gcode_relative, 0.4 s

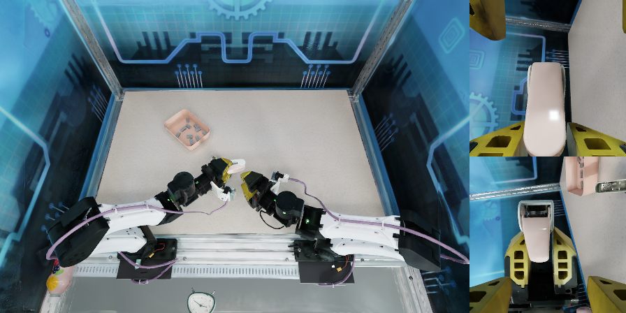R 176 -25 193, 69 71 -15, -16 -5 -99, 54. L 235 25 191, 67 -74 -9, -15 -2 -99, 27. Camera -169 -1 944, 50 1 -86, 1 -100 0

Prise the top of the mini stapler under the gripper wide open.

T1 G91 G1 X0.4 Y0.0 Z0.5 A0.0 B-0.1 C0.3 S53.9
T2 G91 G1 X0.0 Y0.2 Z0.7 A0.0 B0.0 C0.0 S0.0
